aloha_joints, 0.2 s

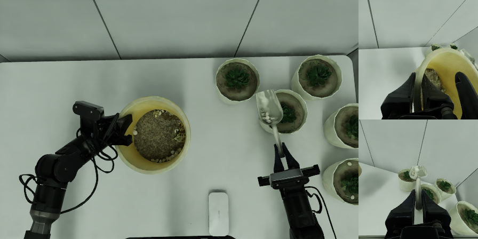R joints 4 70 -36 -3 -9 -11, 373 -291 249, 94 5 -35, 13 -97 22, 11. L joints -14 104 -98 -35 45 15, 478 89 275, 52 -57 -64, -38 -82 43, 11. Camera 327 -33 1146, 16 -1 -99, -8 -100 0
[-0.242, 1.816, -1.708, -0.604, 0.787, 0.257, 0.11, 0.071, 1.213, -0.623, -0.061, -0.155, -0.194, 0.11]

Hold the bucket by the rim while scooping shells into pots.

[-0.190, 1.850, -1.685, -0.810, 0.873, 0.259, 0.00, -0.025, 1.274, -0.631, -0.039, -0.305, -0.203, 0.00]
